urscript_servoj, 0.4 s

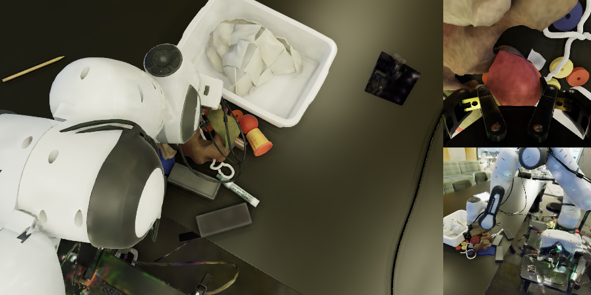R joints 16 49 -3 -112 -11 169 54, 601 134 37, 15 -4 -99, 48 88 4, 60. Camera 286 -114 1029, 25 14 -96, 48 -88 0
servoj([0.2740, 0.8551, -0.0558, -1.9569, -0.1968, 2.9460, 0.9351])
rq_move(80)

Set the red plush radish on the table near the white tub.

servoj([0.2733, 0.7845, -0.0535, -2.0077, -0.1968, 2.9225, 0.9318])
rq_move(197)
